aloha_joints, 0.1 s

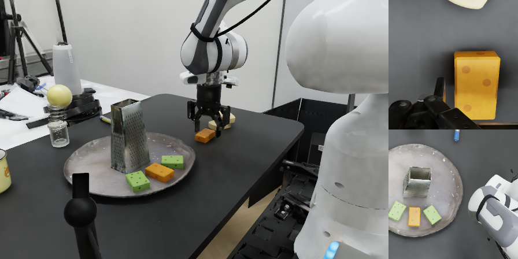R joints -50 34 14 -120 -14 151 -119, 466 -334 21, -1 0 -100, -100 -5 1, 76. Camera -17 438 427, 52 -75 -40, -82 -57 1
[-0.876, 0.602, 0.241, -2.087, -0.242, 2.635, -2.085, 0.86]

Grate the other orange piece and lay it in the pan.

[-0.871, 0.628, 0.237, -2.062, -0.255, 2.644, -2.085, 0.41]
